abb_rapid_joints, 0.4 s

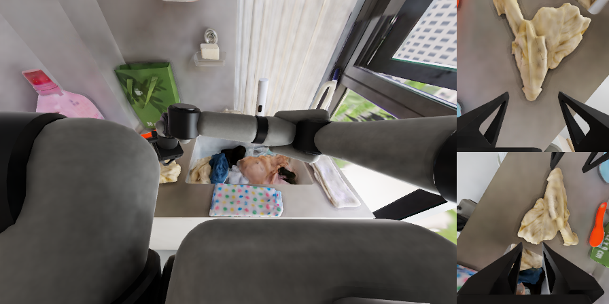R joints -57 -8 -69 -102 -16 58 -66, 375 280 120, 5 40 -91, 82 50 26, 35. L joints -38 108 -51 -102 39 3 -54, 375 479 81, 23 -30 -93, -80 -59 -1, 89. Torso joints 584. Base. Camera 64 61 472, 70 0 -71, 0 -100 0
T_ROB_R: MoveAbsJ [-56.7,-8.3,-69.2,-101.9,-16.2,58.3,-65.5], vmax, fine, tool0;
T_ROB_R: g_MoveTo 34.8;
T_ROB_L: MoveAbsJ [-37.7,107.6,-51.1,-102.1,39.2,3.0,-54.1], vmax, fine, tool0;
T_ROB_L: g_MoveTo 88.6;
Set_torso [584.5];
Set_base [0.0,0.0,0.0];

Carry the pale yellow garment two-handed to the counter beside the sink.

T_ROB_R: MoveAbsJ [-60.0,-4.9,-67.0,-107.4,-15.0,60.5,-68.1], vmax, fine, tool0;
T_ROB_R: g_MoveTo 35.7;
T_ROB_L: MoveAbsJ [-40.0,110.2,-50.3,-102.7,40.1,3.4,-57.1], vmax, fine, tool0;
T_ROB_L: g_MoveTo 89.9;
